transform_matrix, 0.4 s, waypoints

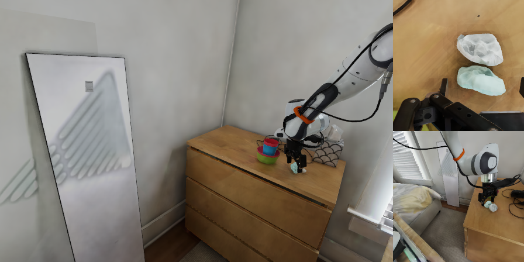R 505 -350 22, -13 -18 -97, -84 54 2, 89. Camera 164 589 516, 71 -60 -36, -62 -78 7
matrix: -0.519 -0.844 -0.133 0.505 -0.825 0.536 -0.180 -0.350 0.224 0.016 -0.975 0.022; gripper: 0.089

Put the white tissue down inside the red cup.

matrix: -0.514 -0.849 -0.123 0.507 -0.828 0.529 -0.187 -0.353 0.224 0.005 -0.975 0.018
